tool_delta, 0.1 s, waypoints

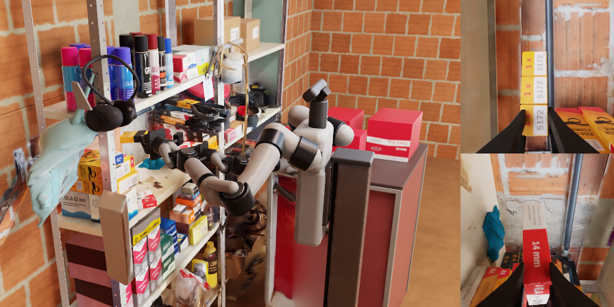R -183 705 1949, -89 3 45, -3 -100 0, 21. L -309 567 1704, -69 1 72, 1 100 -1, 19. Base. Camera 825, 0 34 94, 100 0 0

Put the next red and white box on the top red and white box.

R524499498500510500489 L500501501500501500489 B500500500
